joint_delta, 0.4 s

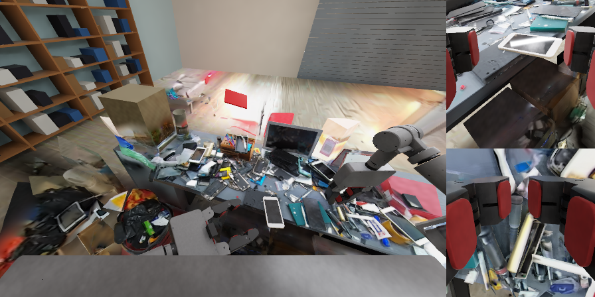R joints 152 -51 42 71 60 -100 -161, 550 -571 28, 7 0 -100, 0 -100 0, 30. L joints -71 -69 165 -123 40 31 -18, 414 -83 130, 48 -82 -33, -88 -43 -21, 106. Torso joints 532. Base. Camera 131 1 756, 75 0 -66, 0 -100 0

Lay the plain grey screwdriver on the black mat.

R493497500504499502524520 B500500500
